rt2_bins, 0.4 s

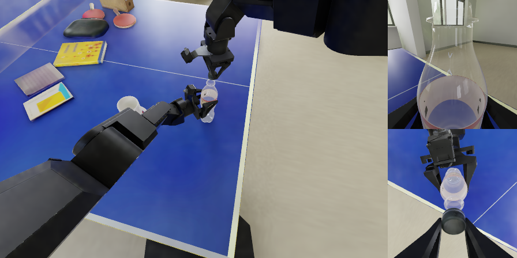R 667 -38 267, 0 0 -100, 94 34 0, 30. L 672 -38 142, 50 -87 0, -87 -50 -1, 60. Base. Camera 219 23 668, 50 1 -86, 1 -100 -1

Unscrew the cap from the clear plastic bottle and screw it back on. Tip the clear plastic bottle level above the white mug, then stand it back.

0 126 129 127 130 129 132 255 128 128 128 128 128 128 207 128 128 128
